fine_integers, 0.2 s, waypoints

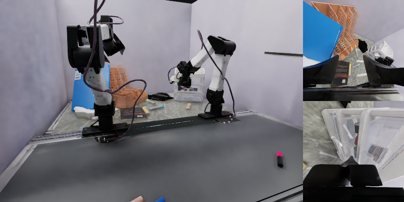R 366 -337 121, 71 -31 -63, 55 -32 78, 0. L 282 226 346, 94 -17 -29, 0 -86 52, 87. Camera -677 316 307, 92 -31 -24, -32 -95 0
36571,-33722,12072,19989,12086,6434,0,28155,22632,34607,21774,4330,15426,8680

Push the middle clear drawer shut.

36735,-34146,12413,19873,11770,6487,0,28154,22628,34615,21762,4323,15437,8680
